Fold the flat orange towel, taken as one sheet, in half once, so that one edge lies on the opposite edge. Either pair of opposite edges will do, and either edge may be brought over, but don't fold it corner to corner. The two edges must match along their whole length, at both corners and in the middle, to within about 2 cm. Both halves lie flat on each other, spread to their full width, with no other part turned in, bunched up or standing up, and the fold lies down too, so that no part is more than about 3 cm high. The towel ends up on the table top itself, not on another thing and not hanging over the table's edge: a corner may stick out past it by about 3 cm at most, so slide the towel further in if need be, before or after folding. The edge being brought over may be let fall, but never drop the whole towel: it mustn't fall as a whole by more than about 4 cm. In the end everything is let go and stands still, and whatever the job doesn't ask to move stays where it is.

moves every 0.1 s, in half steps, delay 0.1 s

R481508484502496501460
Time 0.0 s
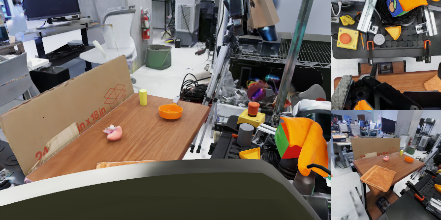C528 R550538419513596475460482410088e632445364

R462518465504494502460
R441528448504490505460
R429534437504490505465
R425536432504490505475
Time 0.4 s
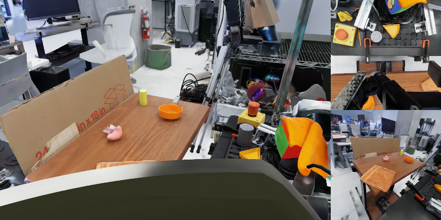C528 R546540415513596477464483408060e631445364

R444526451503494504486
R445528454502496505500
R440530451504496506500
R432534443504494506500
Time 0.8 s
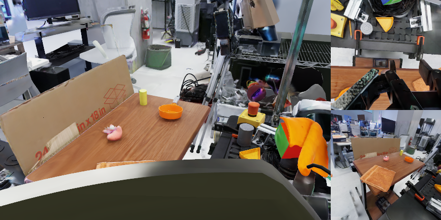C528 R538545407513597480469485406040e629444365

R448526453503496504500
R444528451503494504500
R440532449502494505500
R431536442504492506500
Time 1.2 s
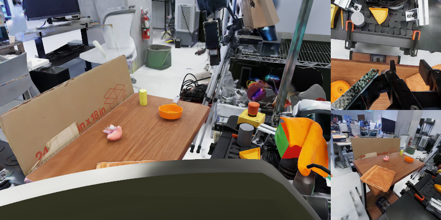C528 R530549400512598483474487404040e625443366

R448530453502496505500
R446532452503496504500
R440536449502494505500
R432540440502494505500
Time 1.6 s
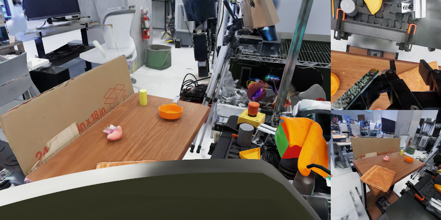C528 R523553393511598486478488403040e620443367

R446530452500496504500
R444534451503496504500
R438534450502494505500
R428538443502492505500
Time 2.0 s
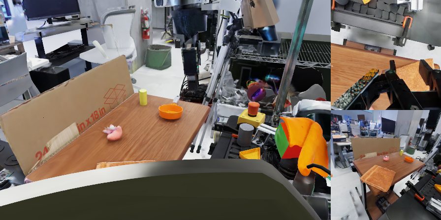C528 R516559386509599488483490402040e614442368

R440528454
R439532453501496503500
R432536452503494504500
R425542444502494505500
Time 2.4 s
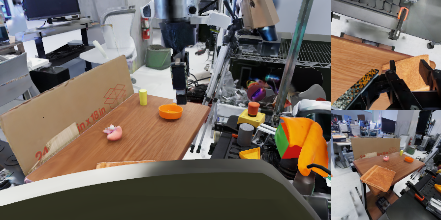C528 R509564380508599490488491401040e607442369

R440534456503496504500
R440538456503494504500
R436542458503492504500
R428548452504492505500
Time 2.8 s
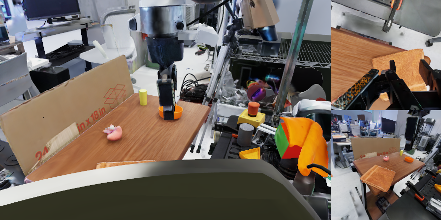C528 R502570373506599492492492401040e599443369

R425556448507490504500
R424562446507490504500
R423564445507490504500
R439548462504494505500
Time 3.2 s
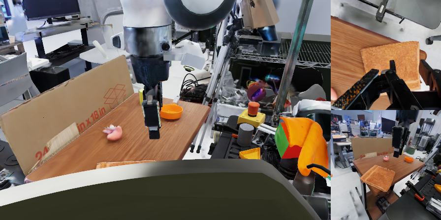C528 R494578365504600495498495400040e589446370

R440548463504494505500
R441548466504492505500
R442548464504492505500
R445546463504494505500
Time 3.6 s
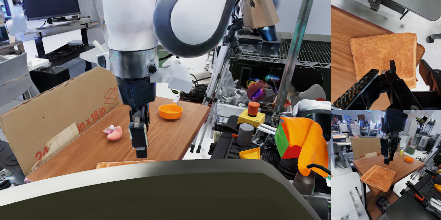C528 R487585360503600497502497400040e579449370

R451542468503494504500
R457534474503496504500
R463528481
R466520483503498504500
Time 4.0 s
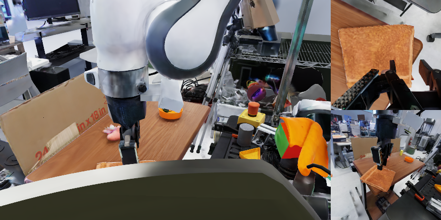C528 R482591355502600498506498400040e572452370

R469516486
R471514487503498504500
R472514488
R474516489
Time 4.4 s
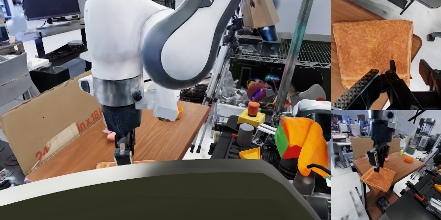C528 R480594354501600499507498400040e569454369

R476512490504498502500
R479508494
R482504495
R483502498
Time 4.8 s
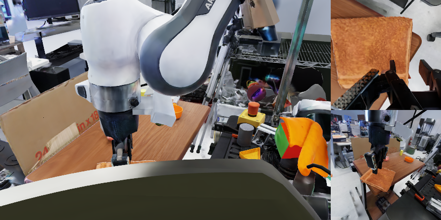C528 R479596352501600499509499400040e567456369

R485500499
R487500500
R491500500
R497502501
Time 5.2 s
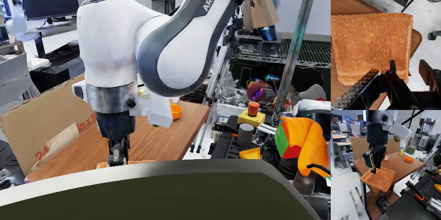C528 R477596352501600500509500400040e566456369

hold
hold
hold
hold
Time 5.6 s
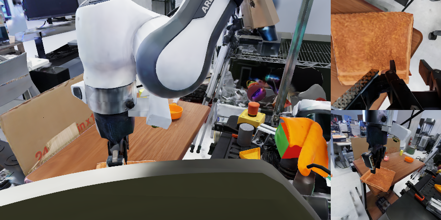C528 R477596352501600500508500400040e566457369

hold
R499524488
R497550479
R498570474
R495576475
R492568480
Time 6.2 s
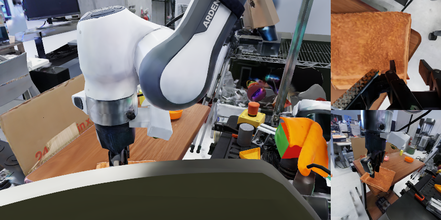C528 R477602350500600500509500400040e563459368

R490554488
R490542493
R491532495499498502500
R493524496
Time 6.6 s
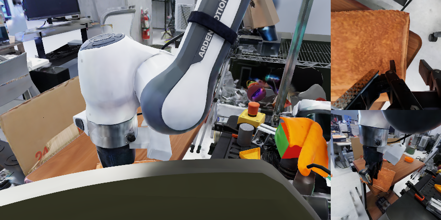C528 R477610348501600500509500400040e557463367

R495520497
R495518497
R494516499
R496516500
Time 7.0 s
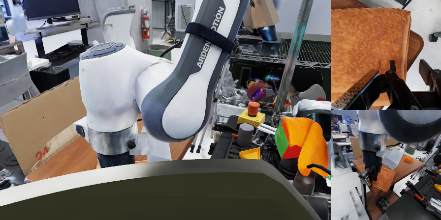C528 R477614347501600500510500400040e555465367

R496514500
R496512500
R496508498
R496504498
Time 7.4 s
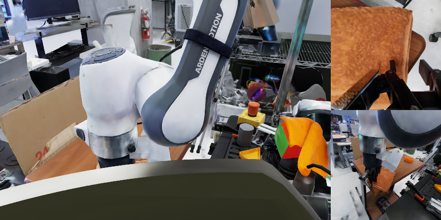C528 R477615347501600500510500400040e554466367

R496504498
R496504498500500500460
R498504499500500500460
R498504499500500500462
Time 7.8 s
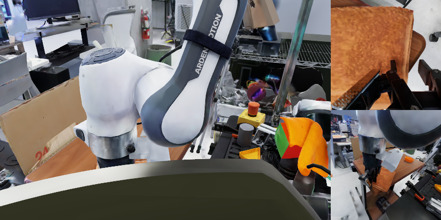C528 R476615347500600500510500400033e554467367

R502506496500500500473
R505506498498500499483
R505506503498502499491
R505506503498502499491
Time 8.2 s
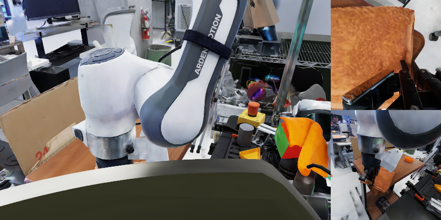C528 R476615347500600500510500400009e554467367

R505504503498502499491
R505504503
R505504503
R505504503
R505504503
R505504503
R505504503
R505504503
R505504503
R505504503
R505504503
R505504503
R505504503
R505504503
R504504502
R504504502
R504504502
R504504502
R504478506490500497491
R503454513483500498491
R502424526469498495491
R502398535458498494491
R505380552451496495491
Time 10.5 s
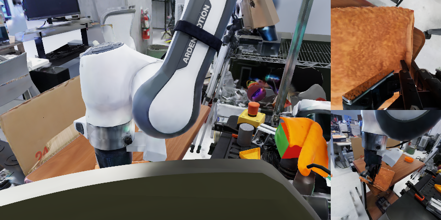C528 R475613349501600490507490401009e555466373

R504372563448494496491
R505386570450492497491
R502406571452492498491
R500428549462492499491
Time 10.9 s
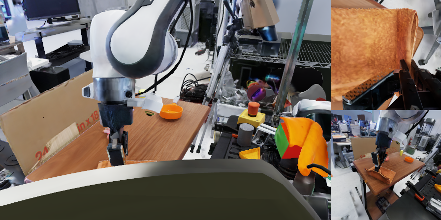C528 R475601361503594466505465406009e561462387

R495450549466492501491
R491468549466492501491
R487478538470492501491
R483496547473494500491
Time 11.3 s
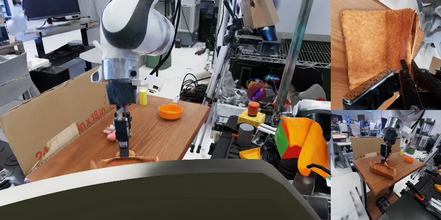C528 R476596372504588452505452413009e564463395

R480508553477494502491
R480506539481494502491
R479514541487494503491
R480518539490492502491
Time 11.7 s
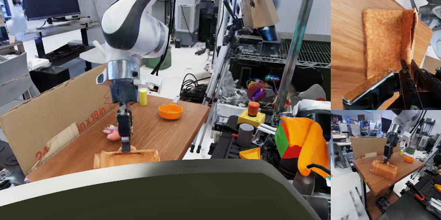C528 R475601382505583445504444417009e562469403

R483508529494492504491
R485508530495492502491
R487506529496492503491
R489500526497490501491
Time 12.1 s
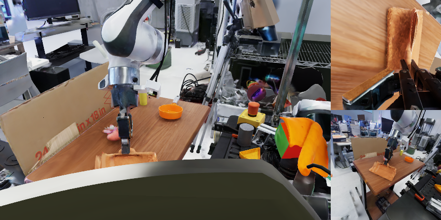C528 R473607387504582443504442418009e559474407

R489496526497490501491
R491492522497490501491
R492490521499492502491
R493488519499492502491
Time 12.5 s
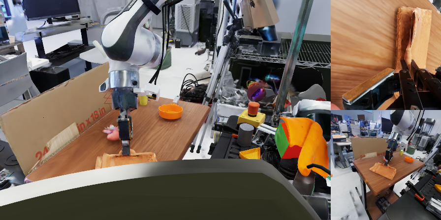C528 R473610391504582442504442418009e558478409

R494484512499492502491
R494484512498492504491
R494484512498490504491
R492486516499492502491
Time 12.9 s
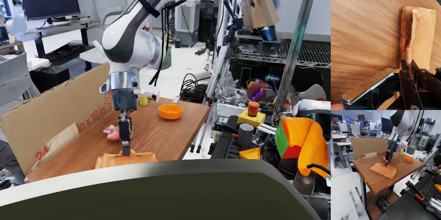C528 R473612393504582442504442418009e557479410

R493486514499492502491
R493482510497492501491
R495478506497492501491
R494476504499490502491
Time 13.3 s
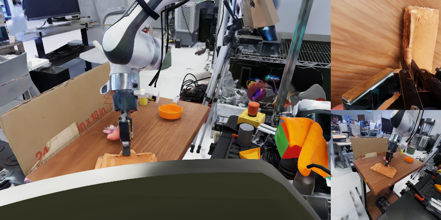C528 R472613394504582442504442419009e556481410

R496474503499490502491
R496472503499490502491
R496476500499494502491
R498480499
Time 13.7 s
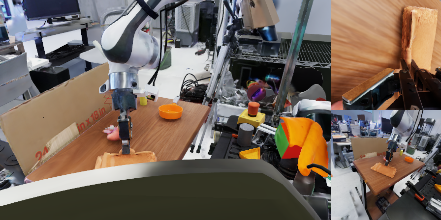C528 R472612395505581442506442419009e556481411

R501486498
R504490497
R504492497
R504496497
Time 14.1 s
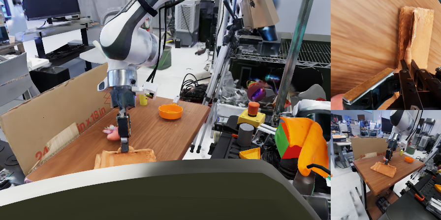C528 R471611395505581442507441419009e556481410

R504498497
R506500496
R505502498
R505502498
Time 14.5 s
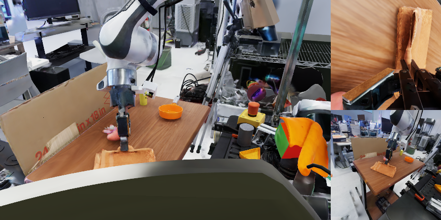C528 R471610395506581442508442419009e557480410

hold
hold
hold
hold
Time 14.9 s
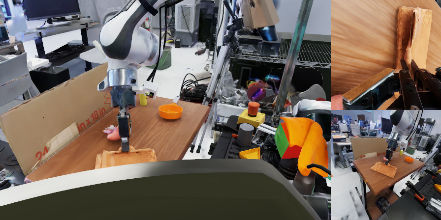C528 R472610394506581442508441419009e557480410

hold
hold
R496502503500500500521
R496502503500500500521
R497502501500500500521
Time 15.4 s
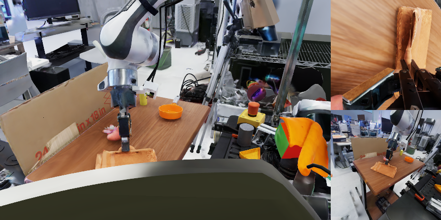C528 R472610394506581442508441419014e557480410

R497502501500500500511
hold
hold
hold
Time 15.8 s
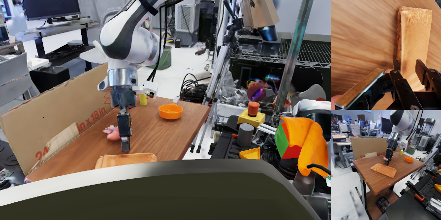C528 R472610394506581442508442419030e557480410

hold
hold
hold
hold
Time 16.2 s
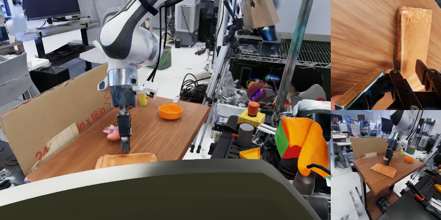C528 R472610394506581442508442419030e557480410

hold
R495480504500500500520
R496458507500500500520
R499420506500500500518
R504388502498500499508
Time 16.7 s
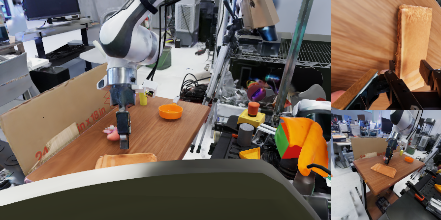C528 R471608395505582442508442419047e557479409

R507372495
R511368488
R514406485
R519444485
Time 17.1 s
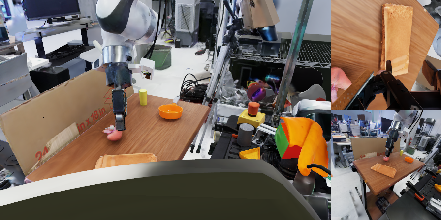C528 R469593397505583444509444418051e561472406

R522478484495502497500
R522494484493502496500
R519496485493502496500
R514494487495502497500
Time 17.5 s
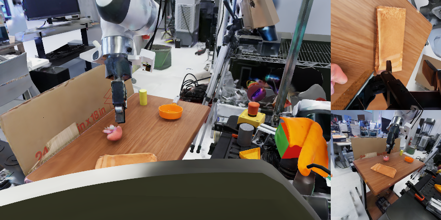C528 R470589396505583444509444418051e563469405

R510492489
R508490493
R505490494
R504492497
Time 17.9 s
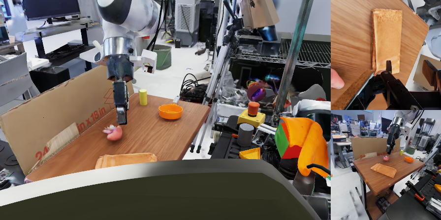C528 R471588395506581442508442419051e564469405

R503496499
hold
hold
hold
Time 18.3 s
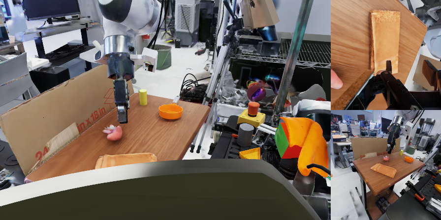C528 R472587394506581442508442419051e564468404

hold
hold
hold
hold
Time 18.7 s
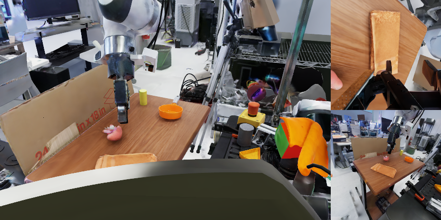C528 R472587394506581442508442419051e564468404

hold
hold
hold
hold
